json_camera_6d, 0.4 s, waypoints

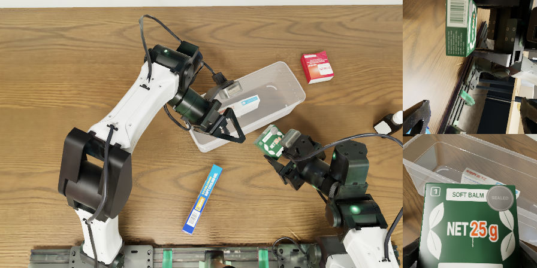R 179 33 787, -58 -44 69, 67 -73 10, 62. L 66 5 736, 77 56 32, 33 8 -94, 70. Camera 900, 0 -32 -95
{"right": {"position": [0.179, 0.033, 0.787], "rotation": [-0.461, -0.521, -0.718, 0.672, -0.734, 0.101], "gripper": 0.062}, "left": {"position": [0.066, 0.005, 0.736], "rotation": [0.550, -0.825, 0.127, 0.331, 0.076, -0.941], "gripper": 0.070}}

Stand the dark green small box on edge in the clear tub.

{"right": {"position": [0.156, 0.053, 0.770], "rotation": [-0.415, -0.449, -0.791, 0.607, -0.784, 0.127], "gripper": 0.058}, "left": {"position": [0.071, 0.007, 0.733], "rotation": [0.558, -0.819, 0.137, 0.321, 0.060, -0.945], "gripper": 0.070}}
